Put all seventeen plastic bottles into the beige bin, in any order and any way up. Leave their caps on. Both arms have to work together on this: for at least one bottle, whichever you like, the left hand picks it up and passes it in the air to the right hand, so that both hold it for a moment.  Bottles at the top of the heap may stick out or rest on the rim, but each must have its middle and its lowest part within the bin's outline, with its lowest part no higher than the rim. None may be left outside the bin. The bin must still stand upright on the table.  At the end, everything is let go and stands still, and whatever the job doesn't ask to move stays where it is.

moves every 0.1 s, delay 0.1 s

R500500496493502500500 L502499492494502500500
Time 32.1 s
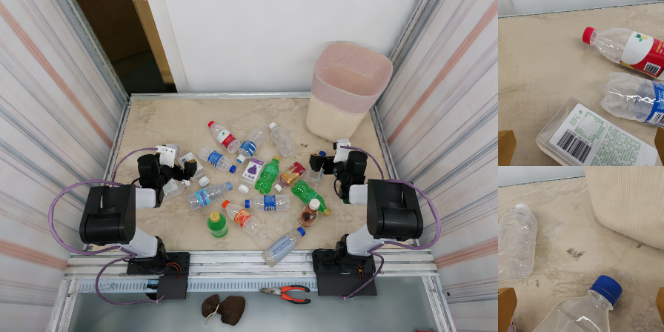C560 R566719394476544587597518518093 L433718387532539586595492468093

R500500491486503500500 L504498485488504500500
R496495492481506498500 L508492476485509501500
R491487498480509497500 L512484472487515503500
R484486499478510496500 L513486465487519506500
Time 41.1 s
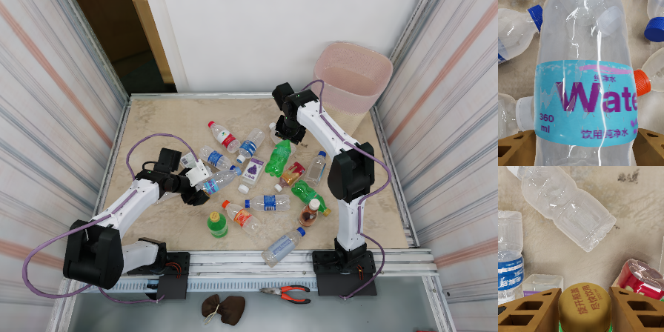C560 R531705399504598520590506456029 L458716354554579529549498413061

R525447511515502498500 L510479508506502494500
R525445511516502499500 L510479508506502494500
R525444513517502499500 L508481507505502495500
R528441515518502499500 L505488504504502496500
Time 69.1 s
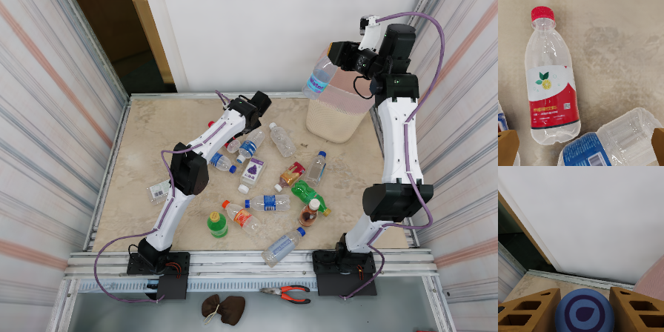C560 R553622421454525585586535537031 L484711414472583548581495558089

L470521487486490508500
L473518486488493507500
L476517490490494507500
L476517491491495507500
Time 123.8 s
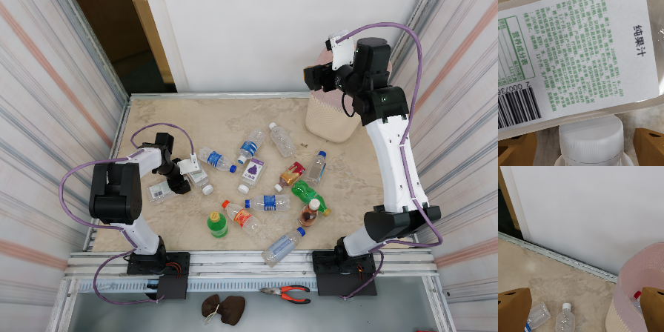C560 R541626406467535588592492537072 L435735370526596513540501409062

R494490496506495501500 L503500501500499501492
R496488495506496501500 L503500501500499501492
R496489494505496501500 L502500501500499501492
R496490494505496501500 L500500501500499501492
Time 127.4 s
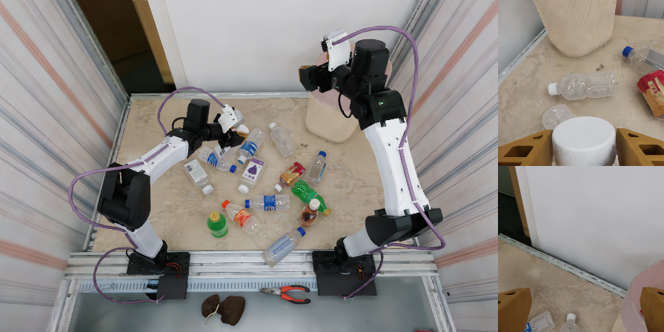C560 R538623405462529588590491542072 L495686399582538543543510410039

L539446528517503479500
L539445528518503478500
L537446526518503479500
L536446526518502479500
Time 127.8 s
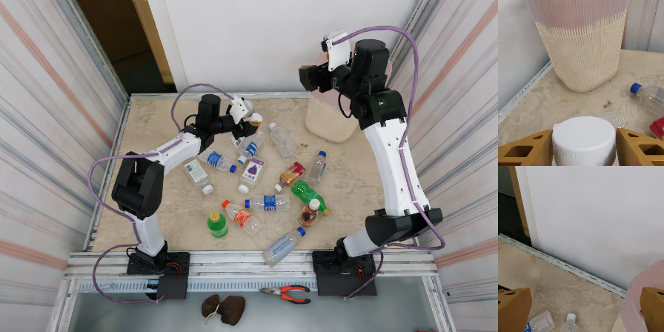C560 R538623405462529588590491542072 L505681406587523544543510410039

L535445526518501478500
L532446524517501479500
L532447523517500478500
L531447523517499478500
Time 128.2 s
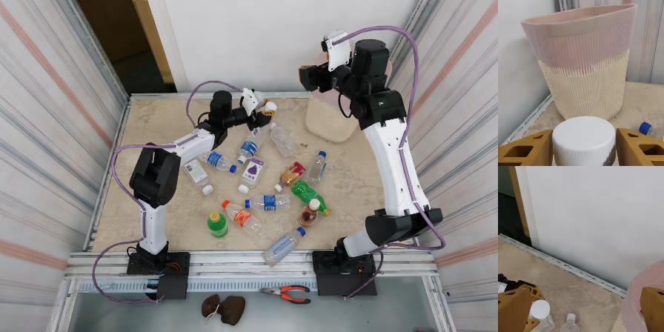C560 R538623405462529588590491542072 L517675413590506543543510410039

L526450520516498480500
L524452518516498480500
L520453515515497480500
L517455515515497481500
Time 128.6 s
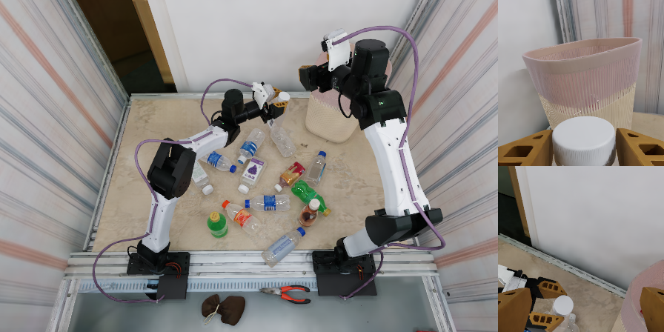C560 R538623405462529588590491542072 L528669419590489542543511410039

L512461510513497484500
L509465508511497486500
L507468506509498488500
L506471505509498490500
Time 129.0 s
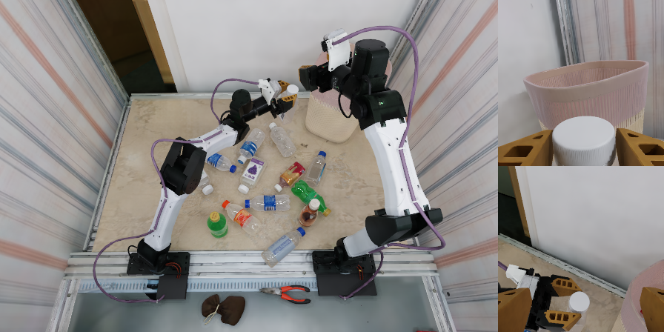C560 R538623405462529588590491542072 L534665422588476541544512411039

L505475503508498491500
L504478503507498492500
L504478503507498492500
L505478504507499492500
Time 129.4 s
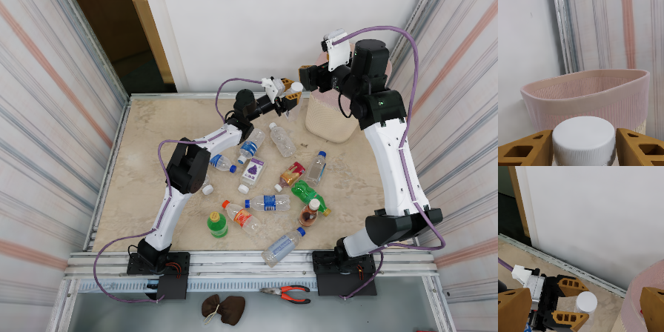C560 R538623405462530588590491542072 L537663423588472539544511411039

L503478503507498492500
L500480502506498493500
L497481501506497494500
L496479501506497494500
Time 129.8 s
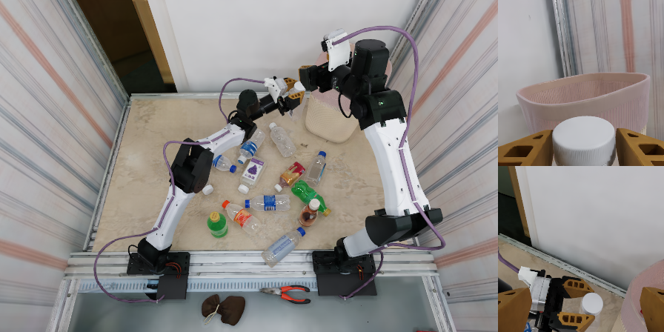C560 R538623405462530588590491542072 L540663423587470538543511410039

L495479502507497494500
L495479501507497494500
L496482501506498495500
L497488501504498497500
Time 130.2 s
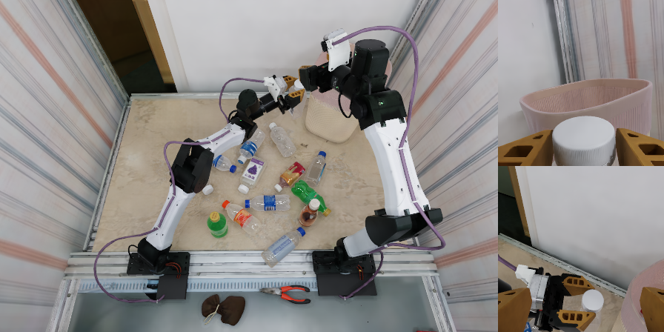C560 R538623405462530588590491542072 L539660423586466539545512411039

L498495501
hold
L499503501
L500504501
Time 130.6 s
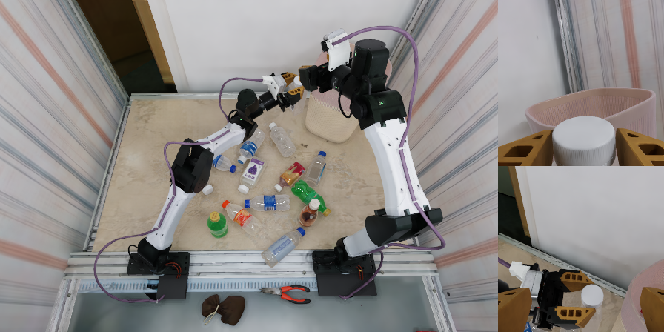C560 R538623405462530588590491542072 L538657423584463538546514412039

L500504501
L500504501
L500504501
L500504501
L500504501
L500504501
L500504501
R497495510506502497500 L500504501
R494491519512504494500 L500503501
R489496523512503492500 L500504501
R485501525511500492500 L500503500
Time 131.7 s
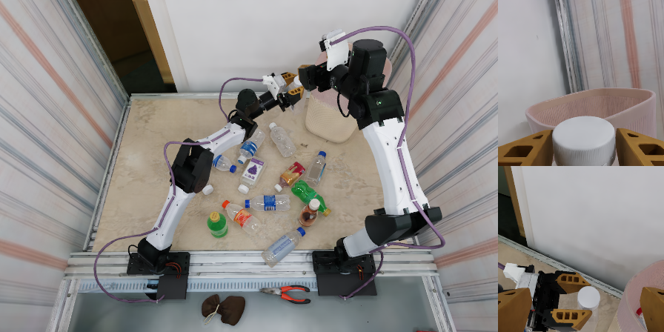C560 R537623406465529589591487540072 L538657423584463539546514412039

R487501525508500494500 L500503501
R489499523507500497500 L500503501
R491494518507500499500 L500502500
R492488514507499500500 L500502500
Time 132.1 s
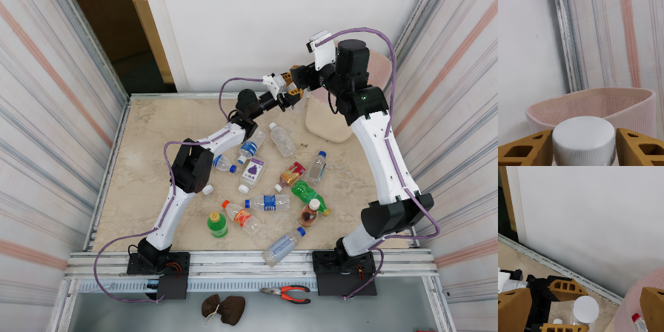C560 R534629413467530589590481540072 L538657423584463539546514412039

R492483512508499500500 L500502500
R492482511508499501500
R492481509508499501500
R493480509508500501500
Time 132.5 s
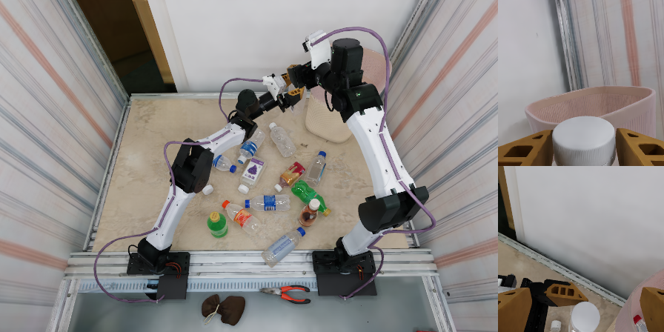C560 R533632416467531589589480540072 L538658423585463539546513412039

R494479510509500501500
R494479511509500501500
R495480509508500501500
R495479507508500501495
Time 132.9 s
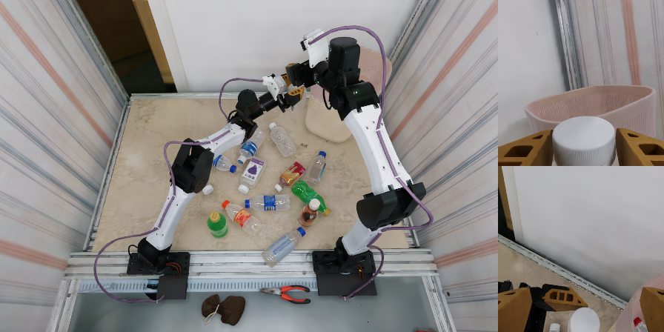C560 R532632419467531589589480540072 L539658424585464539546513412039

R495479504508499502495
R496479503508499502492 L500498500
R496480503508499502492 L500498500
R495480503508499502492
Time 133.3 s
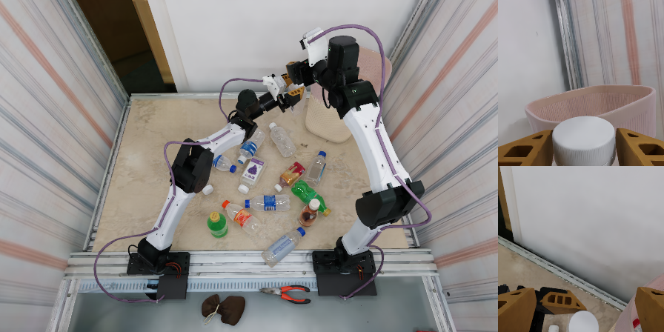C560 R532631420468530590590480539064 L539658424585464539546513412039

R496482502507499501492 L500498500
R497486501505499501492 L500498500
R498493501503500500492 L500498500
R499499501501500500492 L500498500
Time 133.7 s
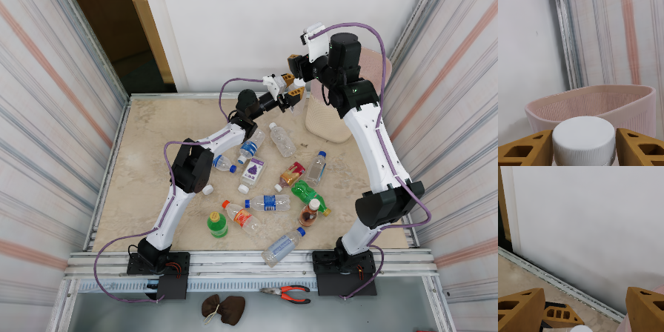C560 R531626420466523591590478538050 L539658424585464539546513412039

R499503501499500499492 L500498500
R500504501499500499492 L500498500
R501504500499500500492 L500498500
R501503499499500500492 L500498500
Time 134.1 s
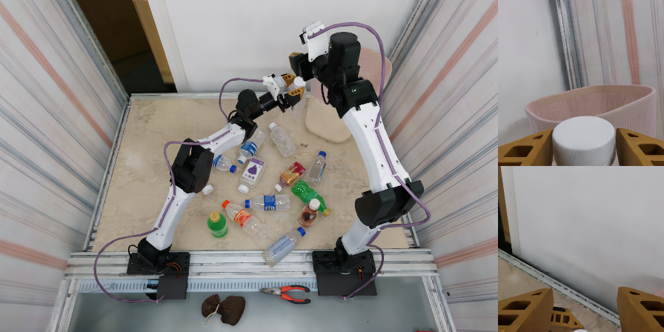C560 R531626421466523591589478539040 L539658424585464539546513412039

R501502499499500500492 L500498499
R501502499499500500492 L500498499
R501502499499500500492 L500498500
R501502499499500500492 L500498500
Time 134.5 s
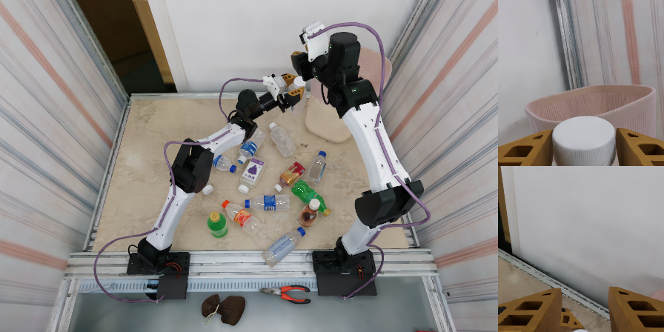C560 R531626421466523591589478539028 L539658424585464539546513412039

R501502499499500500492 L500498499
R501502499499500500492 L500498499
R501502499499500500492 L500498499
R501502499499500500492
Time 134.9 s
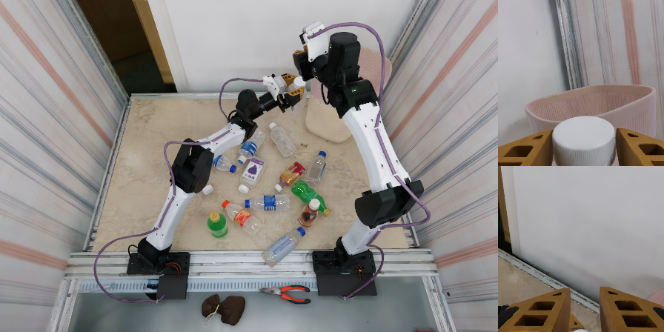C560 R531626421466523591589478539016 L539658424585464539546513412039

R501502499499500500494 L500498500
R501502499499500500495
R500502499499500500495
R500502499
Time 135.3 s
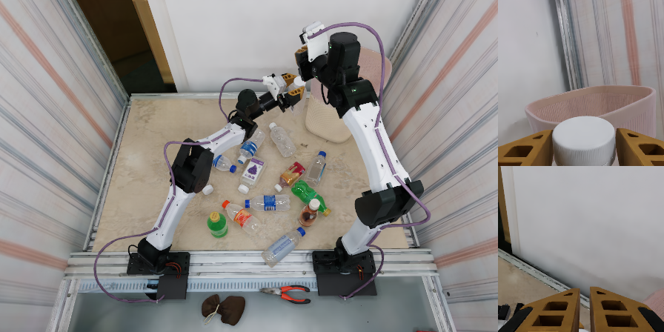C560 R531626421466523591589478539002 L539658424585464539546513412039

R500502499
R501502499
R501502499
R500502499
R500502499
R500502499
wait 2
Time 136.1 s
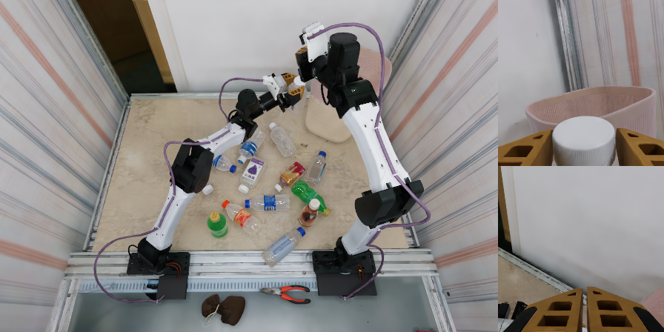C560 R531627421466524591589478539000 L539658424585464539546514412039

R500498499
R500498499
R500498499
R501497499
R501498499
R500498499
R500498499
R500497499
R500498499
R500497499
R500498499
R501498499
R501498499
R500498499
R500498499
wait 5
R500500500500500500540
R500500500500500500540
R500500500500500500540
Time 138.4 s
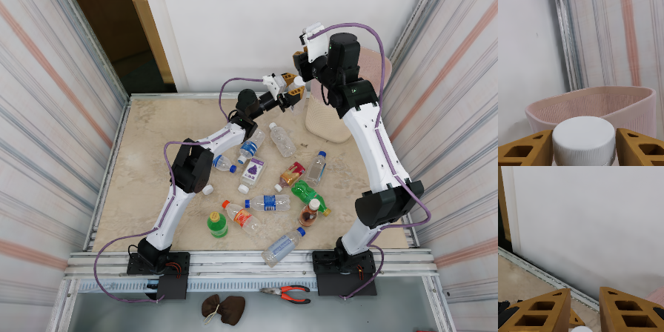C560 R531627420466524591589478539039 L539658424585464539546514412039

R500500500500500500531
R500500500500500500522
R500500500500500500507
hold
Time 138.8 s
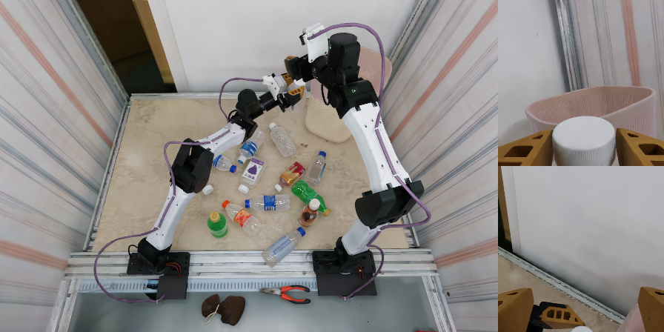C560 R531627420466524591589478539069 L539658424585464539546514412039

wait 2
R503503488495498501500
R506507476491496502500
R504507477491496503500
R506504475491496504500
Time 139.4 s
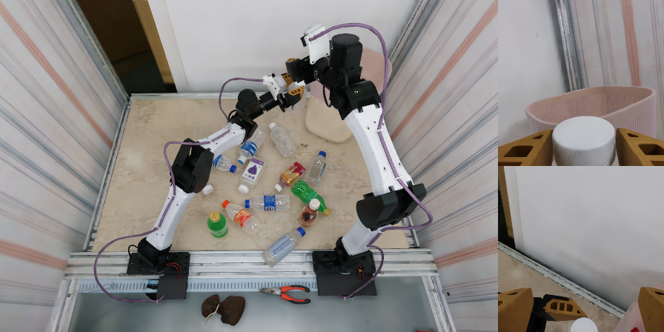C560 R532627417466527590589479540069 L539658424585464539546514412039

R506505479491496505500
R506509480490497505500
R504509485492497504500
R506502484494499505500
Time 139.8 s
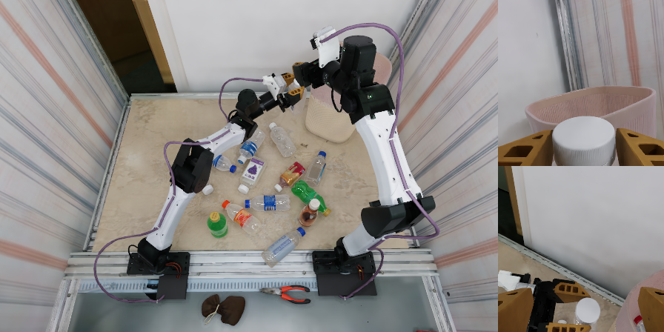C560 R535625410464529588589484542069 L539658424585464539546514412039

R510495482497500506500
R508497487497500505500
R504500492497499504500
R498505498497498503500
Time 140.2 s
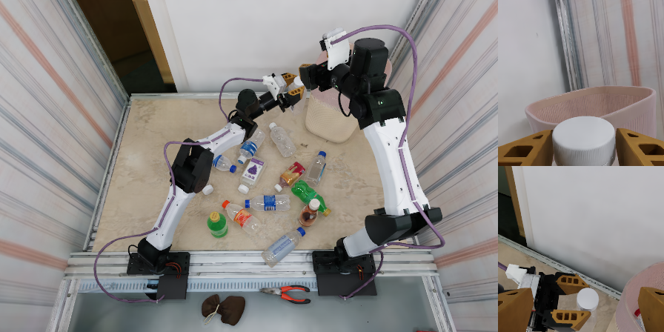C560 R538621405464528589590487541069 L539658424585464539546514412039

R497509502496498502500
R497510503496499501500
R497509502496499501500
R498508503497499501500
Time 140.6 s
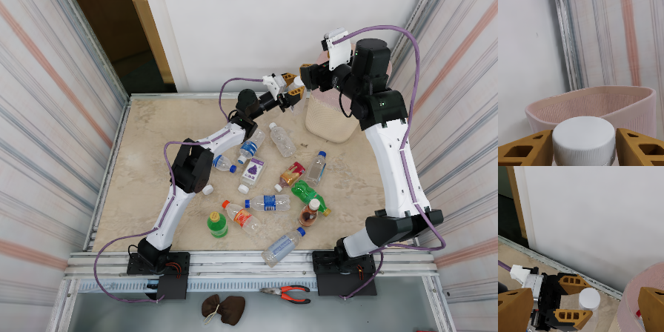C560 R538621404463528588590489541069 L539658424585464539546514412039

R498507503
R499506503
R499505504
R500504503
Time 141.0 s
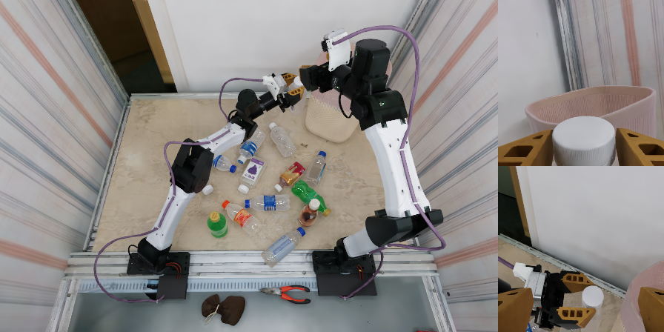C560 R538622404462529588590490542069 L539658424585464539546514412039

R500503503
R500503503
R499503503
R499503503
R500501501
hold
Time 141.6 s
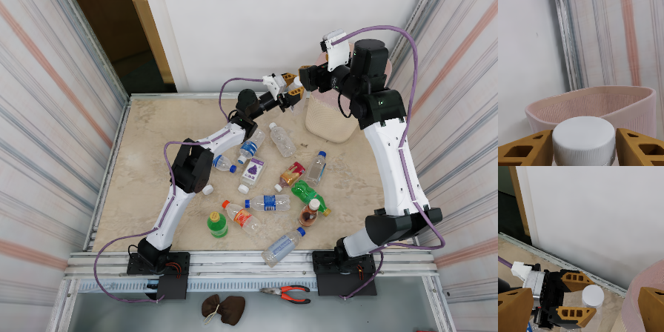C560 R538623405462530587590490542069 L539658424585464539546514412039

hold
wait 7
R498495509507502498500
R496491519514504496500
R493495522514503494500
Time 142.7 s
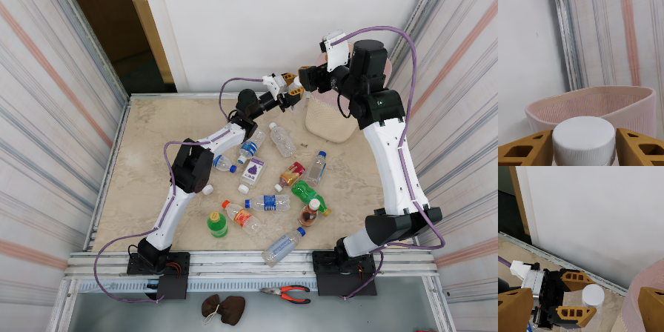C560 R538625406462530588590490542069 L539658424585464539546514412039

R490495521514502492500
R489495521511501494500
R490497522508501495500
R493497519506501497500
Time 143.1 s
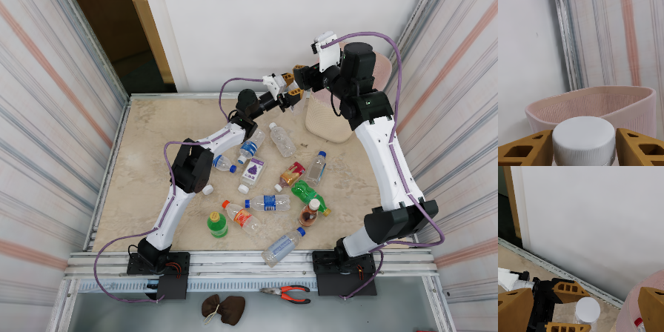C560 R535627411464526590590483541069 L539658424585464539546514412039

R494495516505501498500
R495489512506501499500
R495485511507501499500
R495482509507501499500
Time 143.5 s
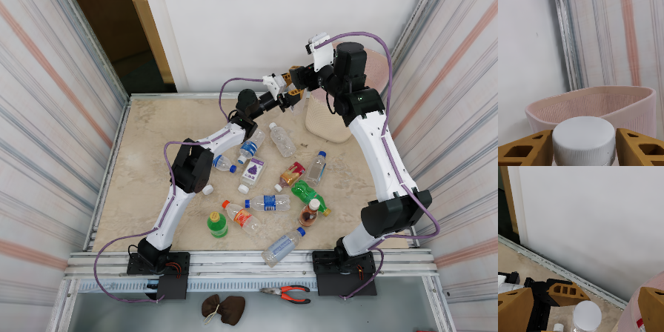C560 R534632415464528589589482542069 L539658424585464539546514412039

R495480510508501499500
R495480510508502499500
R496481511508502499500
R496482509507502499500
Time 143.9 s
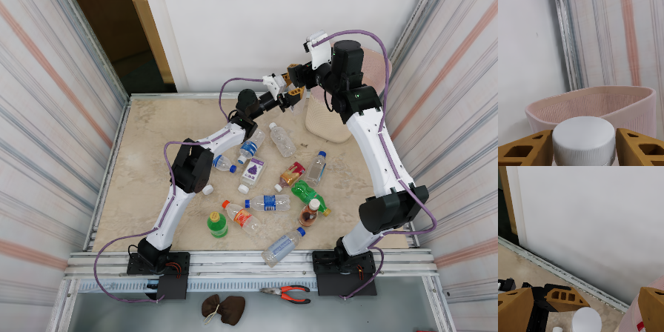C560 R532632418465528589589482541069 L539658424585464539546514412039

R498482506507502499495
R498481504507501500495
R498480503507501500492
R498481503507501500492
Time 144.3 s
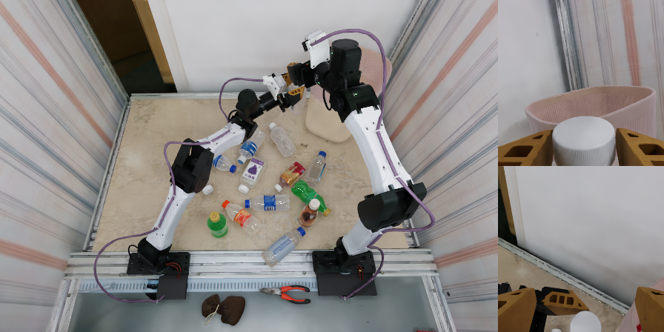C560 R532632419465528589589482541064 L539658424585464539546514412039

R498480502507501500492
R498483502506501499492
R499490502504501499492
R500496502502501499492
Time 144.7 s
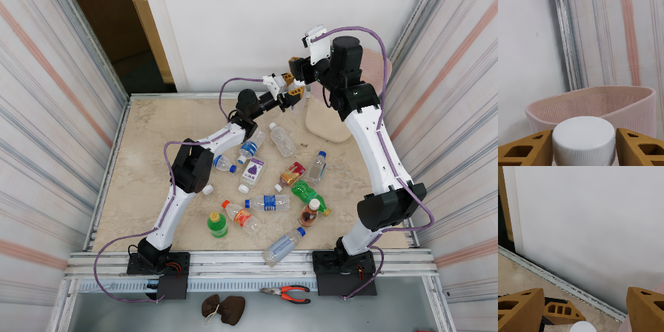C560 R532627419465523591590479539050 L539658424585464539546514412039

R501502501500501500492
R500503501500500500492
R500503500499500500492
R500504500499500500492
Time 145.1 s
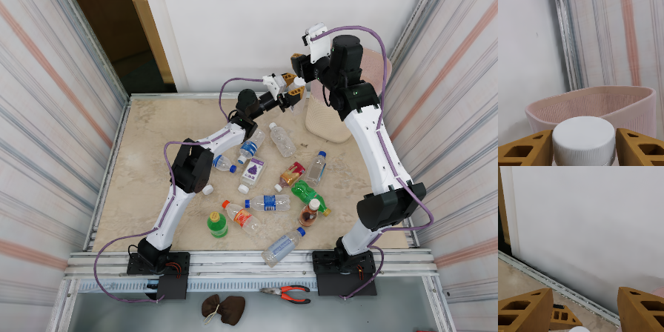C560 R532626420466521592590479538039 L539658424585464539546514412039

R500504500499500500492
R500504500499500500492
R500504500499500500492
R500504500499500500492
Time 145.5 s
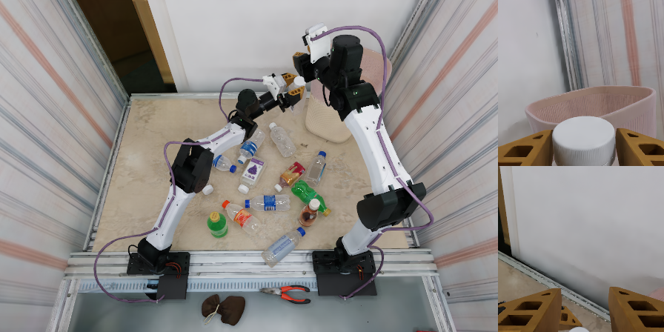C560 R532626420466521592590479538027 L539658424585464539546514412039

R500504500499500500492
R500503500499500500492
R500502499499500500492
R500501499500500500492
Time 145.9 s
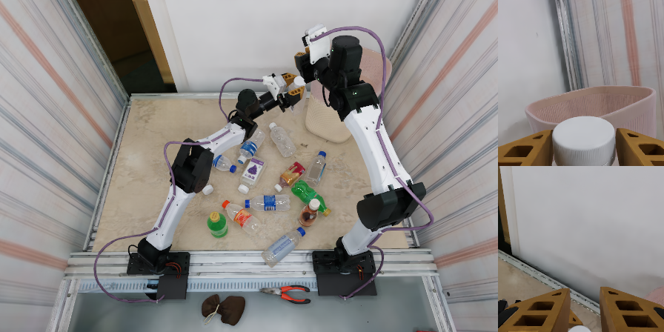C560 R532627420466522591590479538016 L539658424585464539546514412039

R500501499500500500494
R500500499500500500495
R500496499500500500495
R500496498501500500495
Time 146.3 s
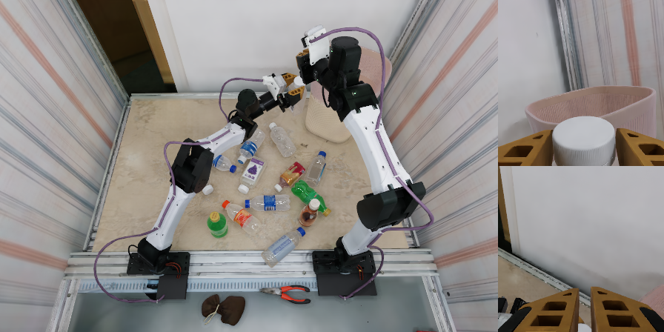C560 R532628420466523591590479539003 L539658424585464539546514412039

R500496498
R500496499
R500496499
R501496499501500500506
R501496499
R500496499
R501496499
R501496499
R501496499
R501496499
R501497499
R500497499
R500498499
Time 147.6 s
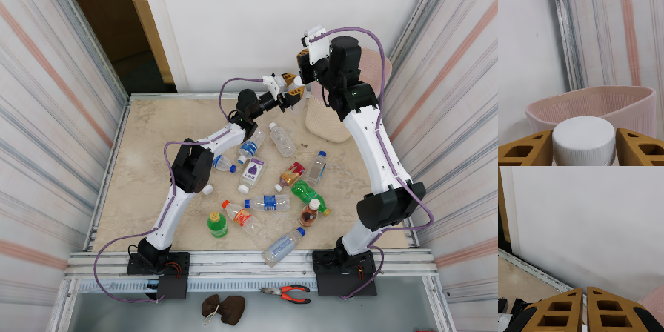C560 R532628420466523591590478539000 L539658424585464539546514412039

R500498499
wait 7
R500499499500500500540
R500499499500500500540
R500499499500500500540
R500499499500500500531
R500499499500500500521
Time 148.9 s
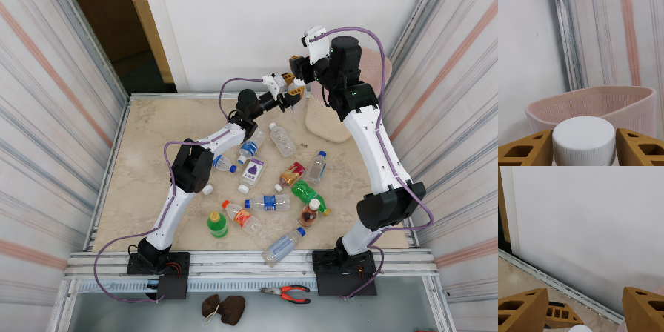C560 R532628420466523591590478538056 L539658424585464539546514412039

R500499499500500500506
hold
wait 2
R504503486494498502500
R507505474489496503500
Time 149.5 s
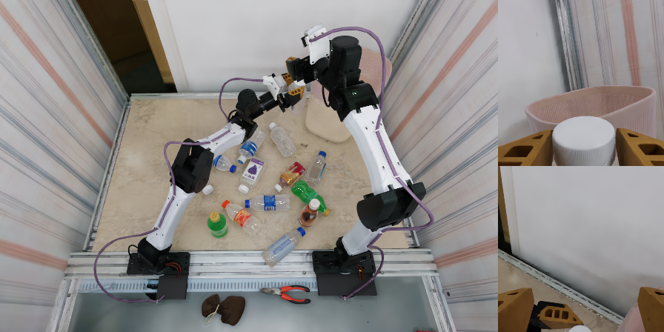C560 R532627420466522591590478538069 L539658424585464539546514412039

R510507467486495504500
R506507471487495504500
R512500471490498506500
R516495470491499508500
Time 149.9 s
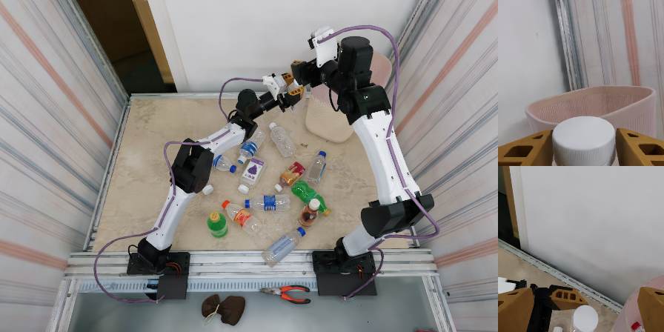C560 R534624412464526590589481541069 L539658424585464539546514412039

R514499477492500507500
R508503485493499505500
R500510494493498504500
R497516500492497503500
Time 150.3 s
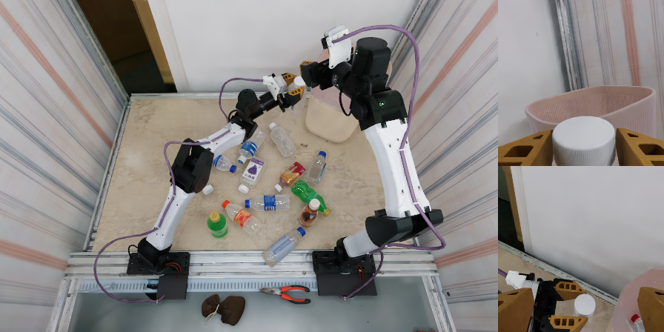C560 R538619405464525590591485540069 L539658424585464539546514412039

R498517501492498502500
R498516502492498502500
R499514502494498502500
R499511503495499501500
